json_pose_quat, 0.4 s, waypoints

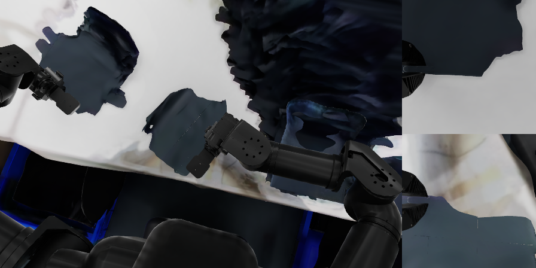R 373 -11 18, 10 -4 -99, 45 89 1, 9. L 423 545 21, 11 20 -97, -87 48 0, 9. Camera 161 6 992, 23 5 -97, 22 -98 0
{"right": {"position": [0.373, -0.011, 0.018], "rotation": [0.054, 0.233, 0.971, -0.006], "gripper": 0.009}, "left": {"position": [0.423, 0.545, 0.021], "rotation": [0.098, -0.504, 0.856, 0.059], "gripper": 0.009}}

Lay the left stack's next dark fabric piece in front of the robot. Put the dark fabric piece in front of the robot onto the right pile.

{"right": {"position": [0.372, -0.014, 0.018], "rotation": [0.051, 0.232, 0.971, -0.010], "gripper": 0.000}, "left": {"position": [0.421, 0.546, 0.021], "rotation": [0.099, -0.504, 0.856, 0.058], "gripper": 0.000}}
